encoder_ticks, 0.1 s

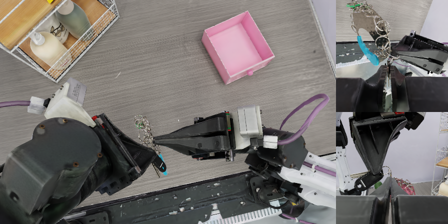R joints 47 71 25 80 -28 20, 174 9 338, 17 86 48, 98 -17 -4, 2. L joints -52 78 104 -77 2 -73, 157 43 354, 36 -51 -79, 23 -77 60, 4. Camera 141 5 764, 18 -4 -98, -22 -98 0
2578,2857,2330,2953,1731,2271,2,1458,2940,3230,1170,2069,1219,4

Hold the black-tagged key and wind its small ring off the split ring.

2574,2854,2337,2943,1722,2273,0,1453,2938,3221,1172,2061,1215,0
